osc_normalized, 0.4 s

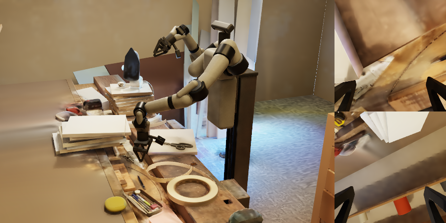R 278 -246 509, 78 2 -62, 28 88 38, 89. L 458 99 73, 0 1 -100, 52 86 1, 89. Camera 905 1704 913, -32 -88 -34, -94 34 0

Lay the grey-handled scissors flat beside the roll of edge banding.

[0.000, 0.000, 0.000, 0.000, 0.000, 0.000, -0.98, -0.209, 0.080, 0.013, -0.007, -0.004, -0.001, -0.98]
